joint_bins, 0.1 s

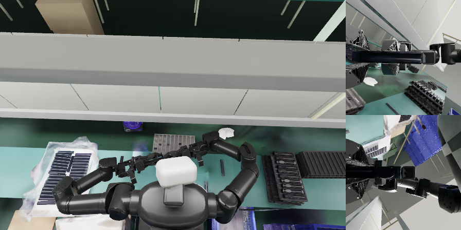R joints 107 -137 -78 -89 5 -63 -2, 268 60 320, -34 94 0, 47 17 87, 20. L joints 21 79 -18 -122 -18 -36 15, 292 86 302, 34 -94 0, -47 -17 -87, 21. Camera -83 7 1436, 52 1 -85, 3 -100 1

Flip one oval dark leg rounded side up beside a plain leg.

128 128 128 129 128 127 128 21 128 128 128 128 128 128 128 30
